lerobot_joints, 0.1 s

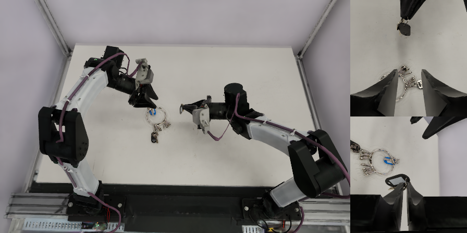R joints 29 88 46 20 -51 -68, 314 -7 175, 15 95 -26, 66 10 75, 2. L joints -10 102 85 -57 65 70, 327 107 198, -9 -90 -43, -100 9 3, 33. Camera -171 21 956, 50 1 -87, 2 -100 0
{"right_j1.pos": 28.9, "right_j2.pos": 88.1, "right_j3.pos": 45.7, "right_j4.pos": 19.6, "right_j5.pos": -50.8, "right_j6.pos": -67.6, "right_grip.pos": 2, "left_j1.pos": -10.5, "left_j2.pos": 101.8, "left_j3.pos": 85.3, "left_j4.pos": -56.9, "left_j5.pos": 65.2, "left_j6.pos": 70.3, "left_grip.pos": 36}

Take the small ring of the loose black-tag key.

{"right_j1.pos": 28.8, "right_j2.pos": 88.2, "right_j3.pos": 46.5, "right_j4.pos": 19.5, "right_j5.pos": -50.8, "right_j6.pos": -67.8, "right_grip.pos": 0, "left_j1.pos": -10.5, "left_j2.pos": 101.8, "left_j3.pos": 85.3, "left_j4.pos": -56.9, "left_j5.pos": 65.2, "left_j6.pos": 70.3, "left_grip.pos": 36}
